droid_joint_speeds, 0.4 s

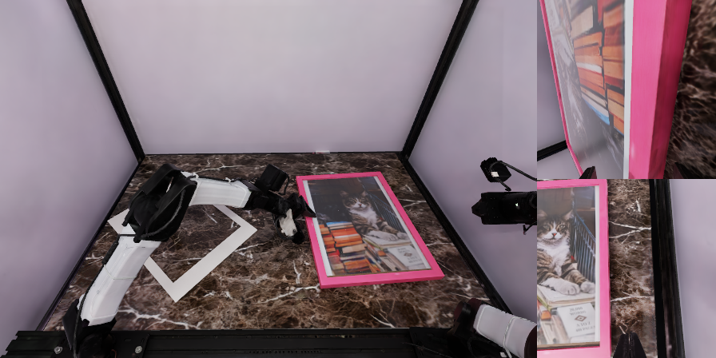R joints -29 54 55 -56 -21 -27, 235 -481 203, 63 1 -77, 0 -100 -1, 0. L joints -47 139 101 -7 32 115, 348 -99 32, 1 -80 -60, -9 60 -80, 53. Camera -177 16 671, 75 1 -66, 0 -100 -1

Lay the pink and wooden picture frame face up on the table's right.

[0.00, 0.00, 0.00, 0.00, 0.00, 0.00, 1.00, 0.12, -0.35, -0.34, -0.06, 0.09, 0.06, 0.41]
